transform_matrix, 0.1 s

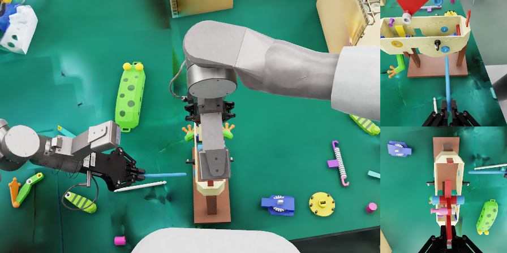R 421 -17 270, 19 -1 -98, 2 100 0, 6. L 371 138 146, -2 -76 -64, -100 2 0, 6. Camera 7 -6 1010, 48 3 -88, -4 -100 -6
right matrix: -0.981 0.023 0.193 0.421 0.022 1.000 -0.008 -0.017 -0.193 -0.003 -0.981 0.270; gripper: 0.006
left matrix: -0.014 -1.000 -0.017 0.371 -0.645 0.022 -0.764 0.138 0.764 0.000 -0.645 0.146; gripper: 0.006

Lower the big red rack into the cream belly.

right matrix: -0.984 0.019 0.178 0.415 0.017 1.000 -0.012 -0.011 -0.178 -0.009 -0.984 0.262; gripper: 0.000
left matrix: -0.014 -1.000 -0.013 0.372 -0.644 0.019 -0.765 0.138 0.765 -0.002 -0.644 0.147; gripper: 0.000
